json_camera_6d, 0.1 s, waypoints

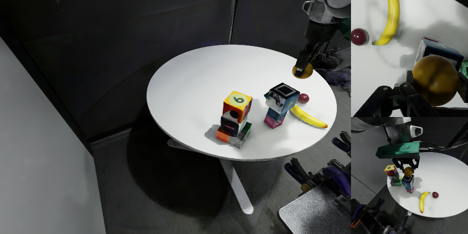R 445 -164 646, 10 69 72, -73 54 -42, 54. Camera 660, -9 -69 -71
{"arm": {"position": [0.445, -0.164, 0.646], "rotation": [0.674, 0.482, -0.560, -0.732, 0.541, -0.415], "gripper": 0.054}}

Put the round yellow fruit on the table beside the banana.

{"arm": {"position": [0.504, -0.170, 0.649], "rotation": [0.687, 0.481, -0.544, -0.722, 0.537, -0.436], "gripper": 0.014}}
